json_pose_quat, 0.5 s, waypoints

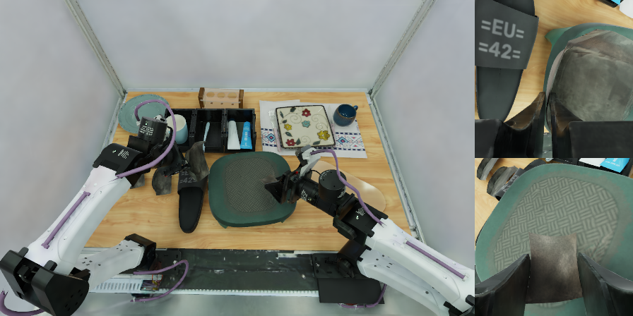R 202 -81 184, 64 71 -30, 61 -70 -37, 45. L 246 181 206, 56 -24 -80, 25 -87 43, 6. Camera -112 13 856, 51 2 -86, 2 -100 -1
{"right": {"position": [0.202, -0.081, 0.184], "rotation": [0.342, -0.788, -0.176, -0.481], "gripper": 0.045}, "left": {"position": [0.246, 0.181, 0.206], "rotation": [0.179, 0.930, 0.183, 0.265], "gripper": 0.006}}

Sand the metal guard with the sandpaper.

{"right": {"position": [0.190, -0.090, 0.146], "rotation": [0.239, -0.686, -0.334, -0.600], "gripper": 0.000}, "left": {"position": [0.209, 0.266, 0.183], "rotation": [-0.014, 0.987, 0.040, 0.156], "gripper": 0.000}}
